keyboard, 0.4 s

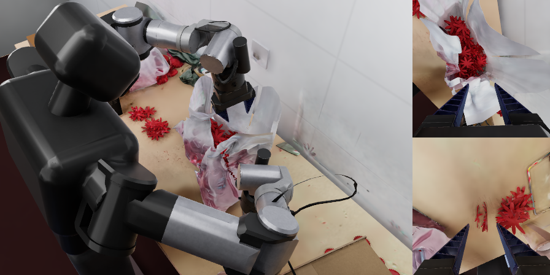R 122 1085 565, 0 100 1, 0 1 -100, 65. L 94 870 850, 18 97 16, 91 -23 35, 63. Camera 1141, 0 75 66, 100 0 0

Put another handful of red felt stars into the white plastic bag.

R> f10 x1
